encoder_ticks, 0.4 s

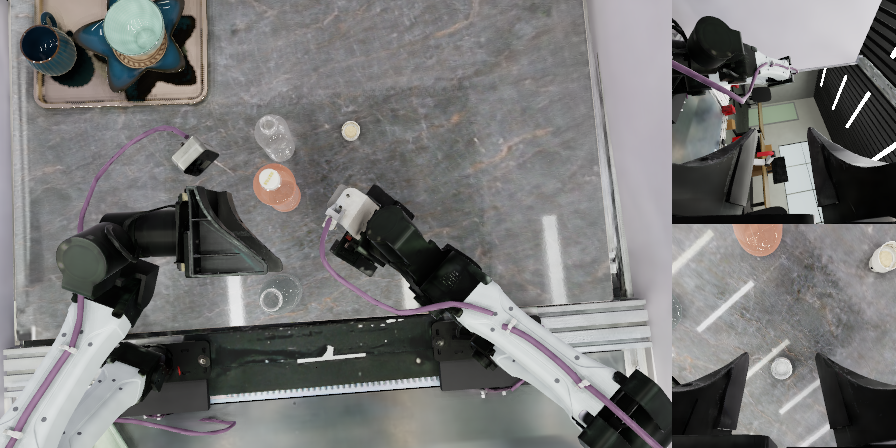R joints 44 70 36 -15 -4 -8, 215 -92 82, 43 50 -75, 78 -62 4, 74. L joints -24 69 40 51 67 -109, 173 42 358, -4 -99 15, -3 16 99, 54. Camera 171 -45 931, 6 0 -100, -8 -100 -1
2544,2846,2459,1881,2005,1959,74,1775,2832,2503,2631,2810,813,54

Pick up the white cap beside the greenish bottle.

2508,2882,2544,1686,1939,1870,74,1764,2842,2481,2642,2771,798,54
